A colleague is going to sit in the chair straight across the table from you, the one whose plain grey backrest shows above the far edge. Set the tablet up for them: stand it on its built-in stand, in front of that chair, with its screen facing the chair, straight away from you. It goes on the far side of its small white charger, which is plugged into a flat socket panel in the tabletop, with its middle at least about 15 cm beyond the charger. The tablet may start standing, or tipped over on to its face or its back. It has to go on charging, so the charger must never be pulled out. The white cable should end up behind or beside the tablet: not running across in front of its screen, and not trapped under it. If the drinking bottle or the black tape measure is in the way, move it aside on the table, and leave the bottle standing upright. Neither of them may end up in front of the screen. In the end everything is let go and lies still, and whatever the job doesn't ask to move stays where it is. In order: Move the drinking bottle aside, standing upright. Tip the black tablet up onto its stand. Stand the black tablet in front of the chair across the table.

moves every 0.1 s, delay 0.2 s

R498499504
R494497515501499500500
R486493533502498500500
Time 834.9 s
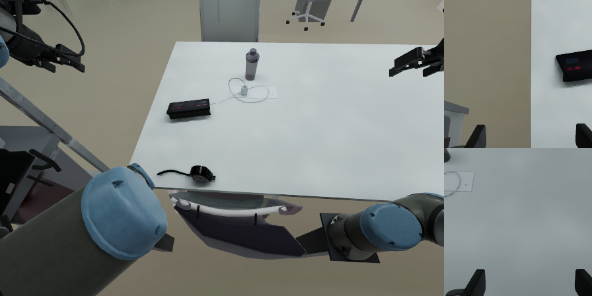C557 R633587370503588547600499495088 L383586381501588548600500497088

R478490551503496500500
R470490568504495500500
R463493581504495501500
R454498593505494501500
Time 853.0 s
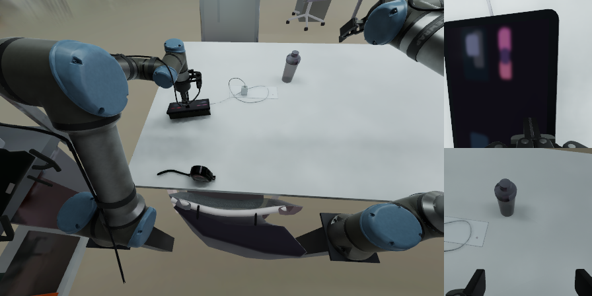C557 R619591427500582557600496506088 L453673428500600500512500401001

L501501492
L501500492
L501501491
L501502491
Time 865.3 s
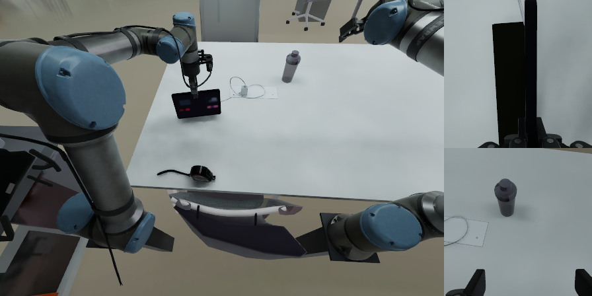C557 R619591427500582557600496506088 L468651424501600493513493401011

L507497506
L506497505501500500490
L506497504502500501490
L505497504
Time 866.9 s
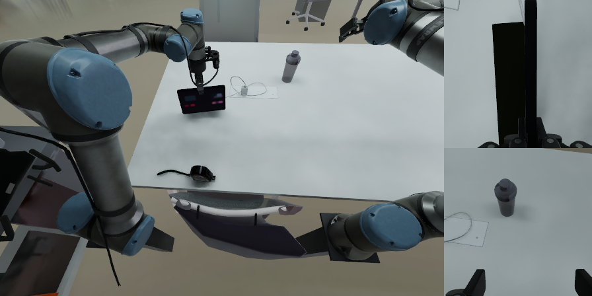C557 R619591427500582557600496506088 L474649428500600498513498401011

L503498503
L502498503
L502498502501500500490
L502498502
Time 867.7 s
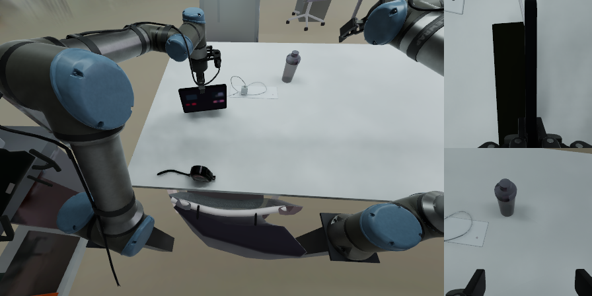C557 R619591427500582557600496506088 L475649430500600499513499401011

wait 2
L500499501501508500490
L500499500501516500490
L500500500500529500490
L501500499500536500490
L501500500500542499490
L501500500500542499490
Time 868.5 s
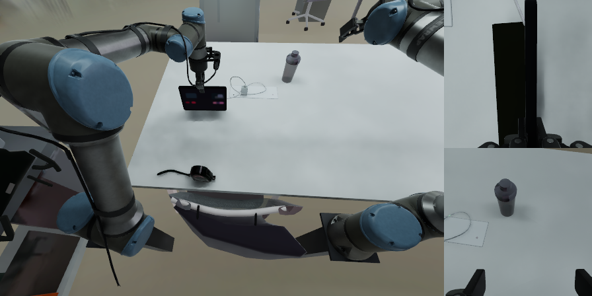C557 R619591427500582557600496506088 L475649430500600500495500400011

L500500500500542499490
L500500500500542500490
L499500500500542500490
L500500500500542500490
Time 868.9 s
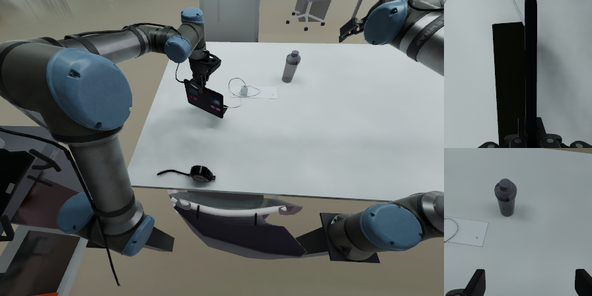C557 R619591427500582557600496506088 L476649430501600500444500417011

L500500500500542500490
L500500500500542500490
L500500500500542500490
L500500500499542499490
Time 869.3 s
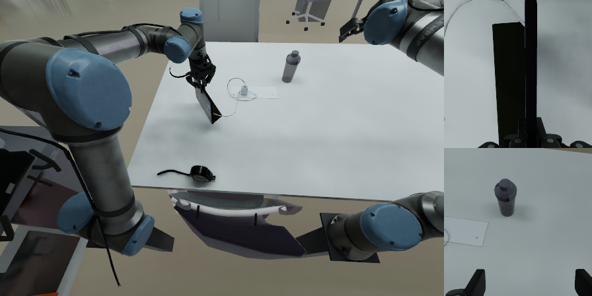C557 R619591427500582557600496506088 L476649430500600500407500464011

L500500500499542499490
L499500500499543499490
L499501500500543500490
L499501500500542500490
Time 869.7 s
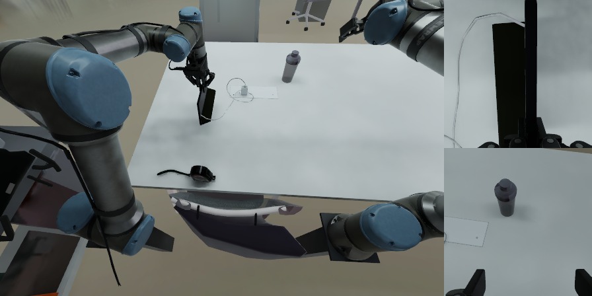C557 R619591427500582557600496506088 L476648430501600499402501518011

L500501500500534500490
L500502500500526500490
L500502500500513500490
L500502500499505500490
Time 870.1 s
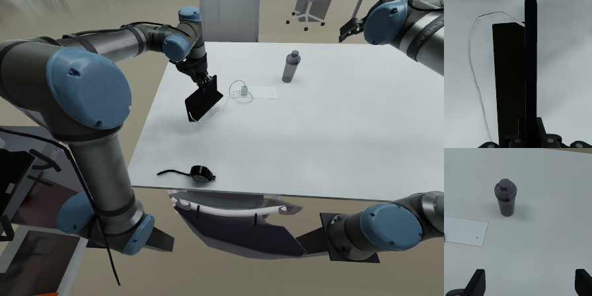C557 R619591427500582557600496506088 L476648430500600499422501562011

hold
hold
hold
hold
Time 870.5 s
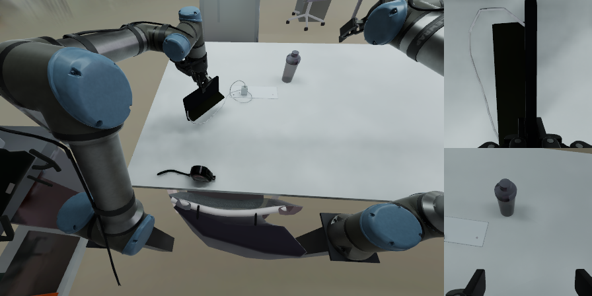C557 R619591427500582557600496506088 L476648430500600499427501568011

L502501506501502500490
L507500523504506500490
L514500549509511500490
L522502572513516501490
L528504589516520502490
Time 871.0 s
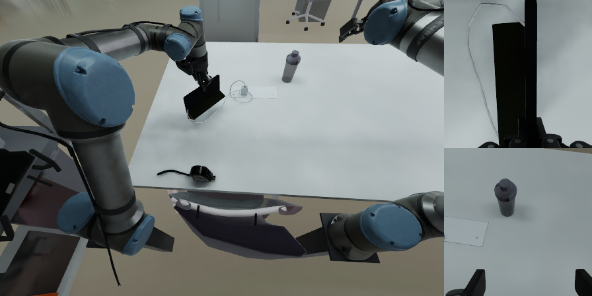C557 R619591427500582557600496506088 L477648435500600502430499571011

L533506599519524504490
L536509604521526506490
L538512603522526507490
L537514597522525508490
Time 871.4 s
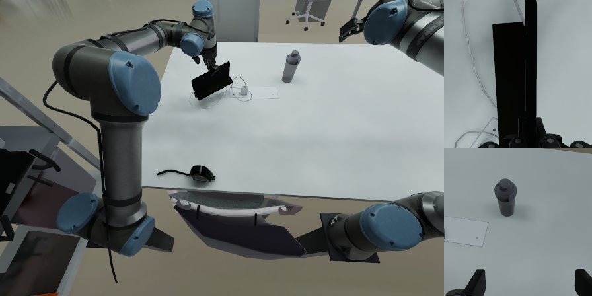C557 R619591427500582557600496506088 L487650468501597523451481585011

L535515586521523509490
L532515573520521511490
L528514560518518511490
L522513545515515509490
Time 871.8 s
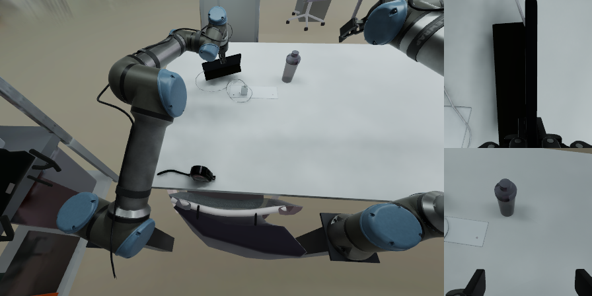C557 R619591427500582557600496506088 L501654503502587548481453586011

L516510531512511507490
L510506518507507504490
L505502508503503502490
L502500502
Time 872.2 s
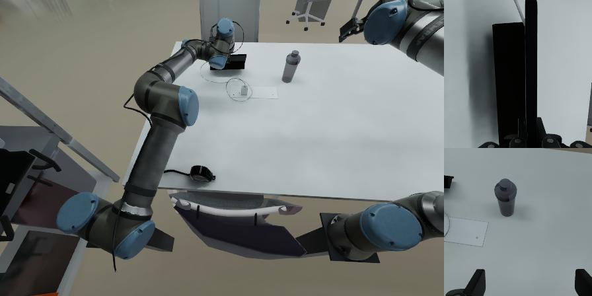C557 R619591427500582557600496506088 L508659518503578563502437577011

hold
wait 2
L500505502
L500511504
L501511505
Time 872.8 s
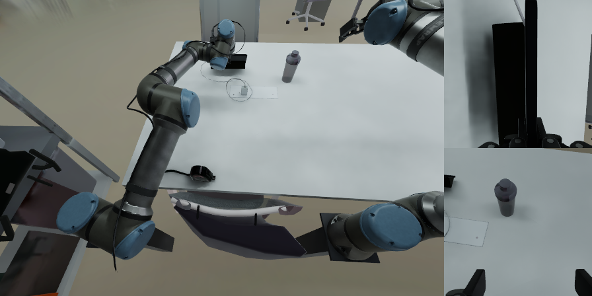C557 R619591427500582557600496506088 L509659520504577564504436577011

L500508504
L500506504
L499507503
L500505503
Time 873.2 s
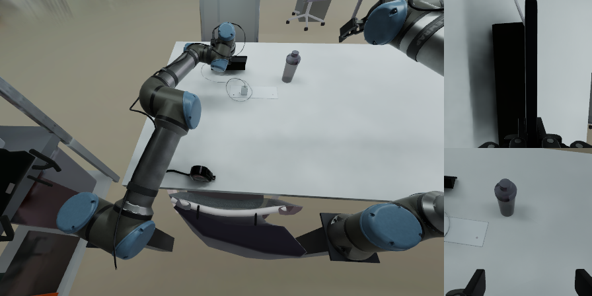C557 R619591427500582557600496506088 L509663521504577564504436576011

L499503501
L500502501
hold
hold
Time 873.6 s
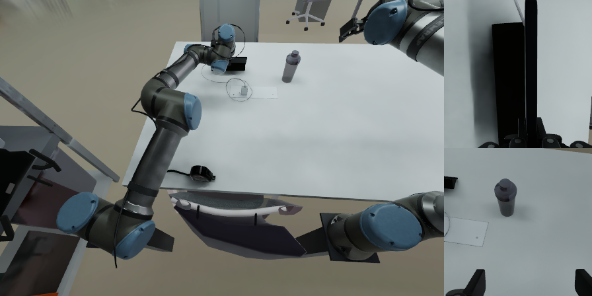C557 R619591427500582557600496506088 L509664522504577564504436577011

L499500500500500500529
L499500500500500500529
L499500500500500500529
L500499500500500500518
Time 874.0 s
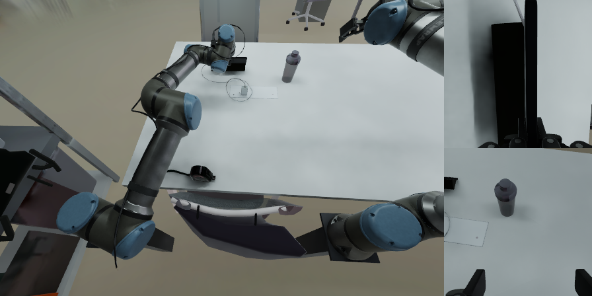C557 R619591427500582557600496506088 L509665522504577564504436576016

L500499500500500500505
hold
L500495496500500500522
L500491492500500500522
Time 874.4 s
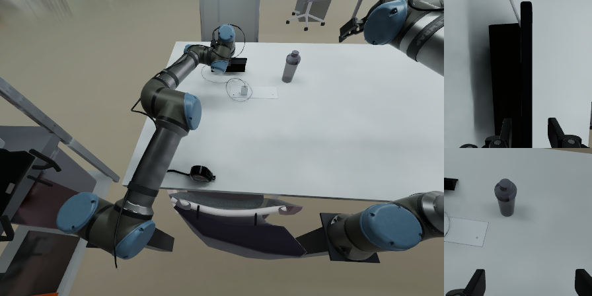C557 R619591427500582557600496506088 L509664522504577564504436576040

L500487489501500500522
L501487489501500500508
L501487489
L501487489
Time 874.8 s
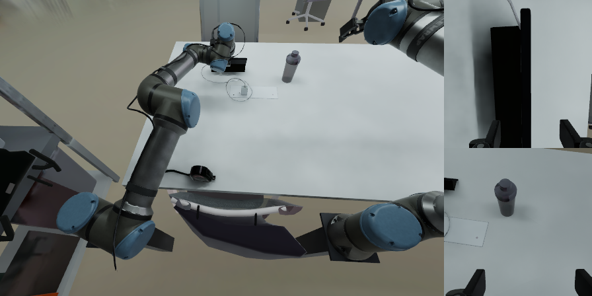C557 R619591427500582557600496506088 L509662520504576564504436576062

L501491492
L501495496
hold
hold
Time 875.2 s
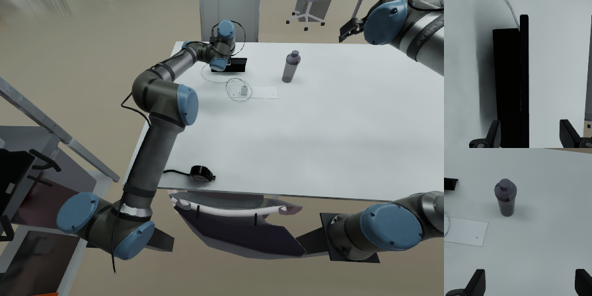C557 R619591427500582557600496506088 L509657516504576565504435576062

hold
L494495500499499500500
L474480503498497499500
L444460505497495498500
L414439504496492497500
L392424495495490497500
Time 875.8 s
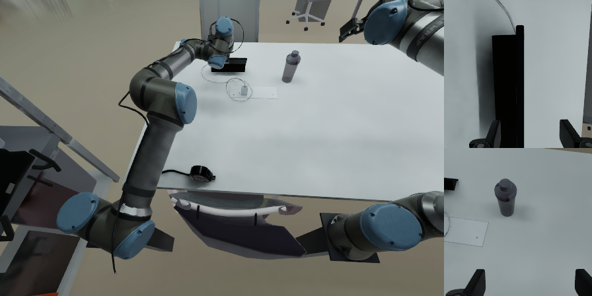C557 R619591427500582557600496506088 L504653516503577564502436577062

L376413483495488496500
L417443485497492497500
L413442474497492496500
L400437457495490495500
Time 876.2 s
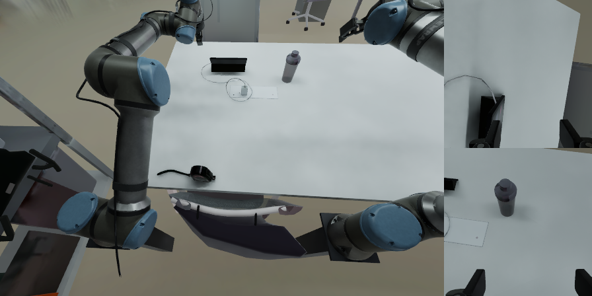C557 R619591427500582557600496506088 L465626514498580559490441580062

L411444461496491496500
L419448452497491496500
L415450437496489495500
L425455444497490495500
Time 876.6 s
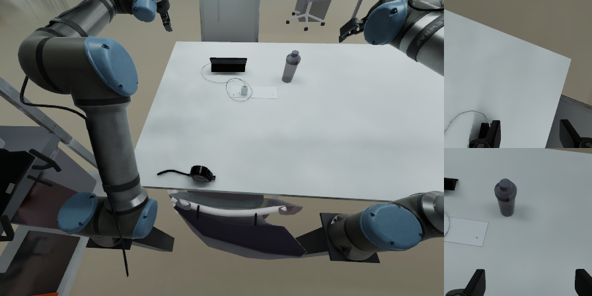C557 R619591427500582557600496506088 L434606502496583555478445581062

L439463442498491495500
L441468433498491495500
L429460411497488494500
L450471424497490494500
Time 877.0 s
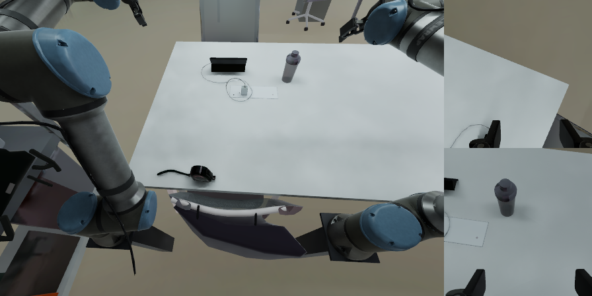C557 R619591427500582557600496506088 L408590480495586552465450579062

L466482441498492495500
L481491463499495497500
L492497484
L498500497
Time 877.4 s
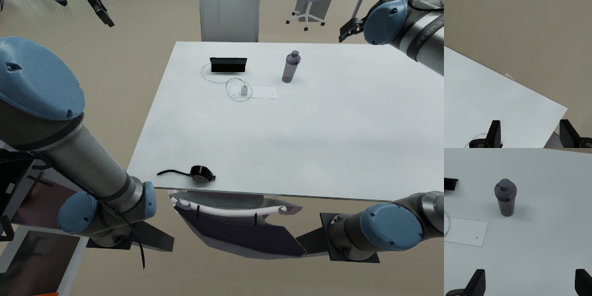C557 R619591427500582557600496506088 L390580454495587548452455576062

hold
hold
hold
hold
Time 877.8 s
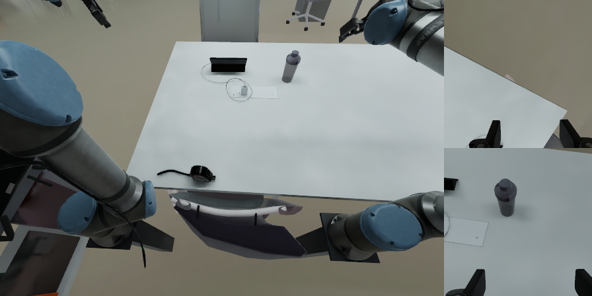C557 R619591427500582557600496506088 L389579452494587548451455575062

hold
hold
hold
hold
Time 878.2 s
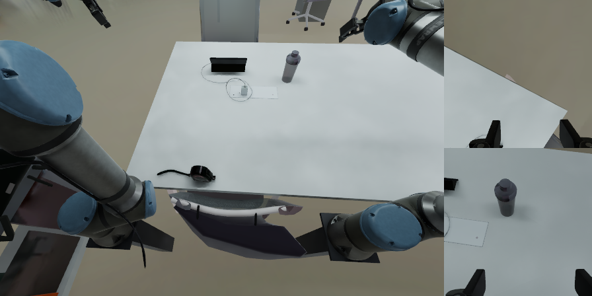C557 R619591427500582557600496506088 L388579452494587548451456575062

hold
hold
hold
hold
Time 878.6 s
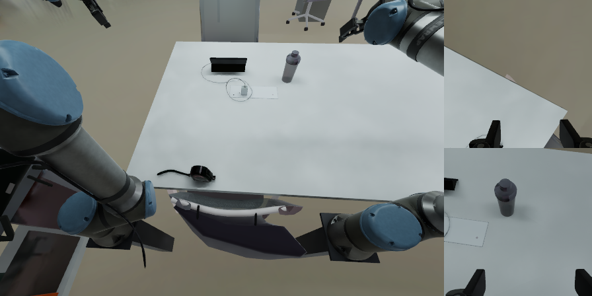C557 R619591427500582557600496506088 L388579452495588548451456575062

hold
hold
hold
hold
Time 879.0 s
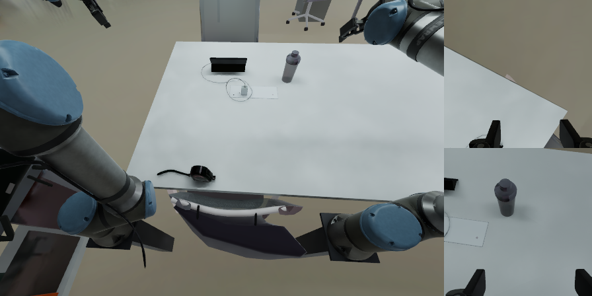C557 R619591427500582557600496506088 L388579452495588548451456575062

done
